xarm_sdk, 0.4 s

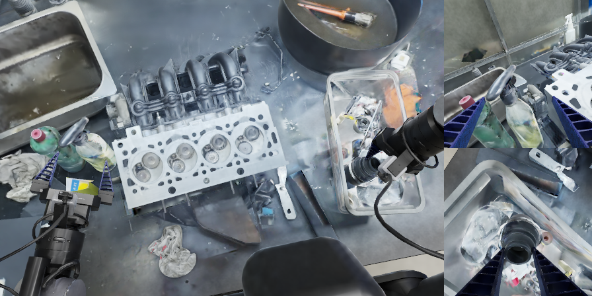R 304 -355 133, -10 32 -94, 83 55 10, 43. L 422 333 240, 95 -30 -5, -30 -90 -31, 102. Camera 140 71 1034, 30 -6 -95, -20 -98 0
right.set_servo_cartesian([303.8, -354.7, 133.0, 174.1, -18.9, 125.5])
right.set_gripper_position(351)
left.set_servo_cartesian([422.4, 333.0, 240.0, -99.9, -71.9, -97.8])
left.set_gripper_position(837)

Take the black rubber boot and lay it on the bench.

right.set_servo_cartesian([314.3, -360.1, 194.6, 176.1, -17.1, 113.0])
right.set_gripper_position(232)
left.set_servo_cartesian([422.2, 332.9, 239.8, -100.3, -71.9, -97.4])
left.set_gripper_position(849)
